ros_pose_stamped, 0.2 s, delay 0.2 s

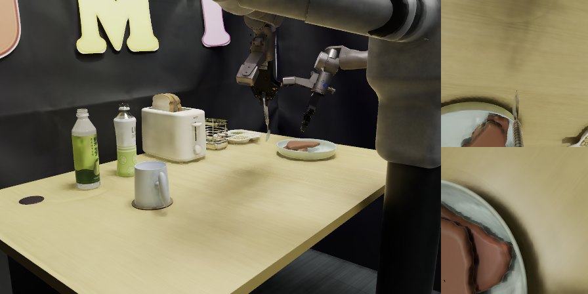R 489 -348 71, 11 41 -90, 59 -76 -28, 19. L 418 11 212, 20 -32 -93, 95 28 11, 10. Camera -284 1019 377, 64 -73 -24, -76 -65 -1
right_pose: {position: {x: 0.4886, y: -0.3477, z: 0.0710}, orientation: {x: -0.931, y: -0.292, z: -0.117, w: 0.185}}
right_gripper: {position: 0.0191}
left_pose: {position: {x: 0.4177, y: 0.0111, z: 0.2120}, orientation: {x: 0.597, y: 0.779, z: -0.068, w: 0.180}}
left_gripper: {position: 0.0098}

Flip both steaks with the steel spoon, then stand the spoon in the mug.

right_pose: {position: {x: 0.4942, y: -0.3696, z: 0.1228}, orientation: {x: -0.932, y: -0.291, z: -0.122, w: 0.180}}
right_gripper: {position: 0.0339}
left_pose: {position: {x: 0.4181, y: 0.0638, z: 0.2252}, orientation: {x: 0.540, y: 0.825, z: -0.011, w: 0.166}}
left_gripper: {position: 0.0000}
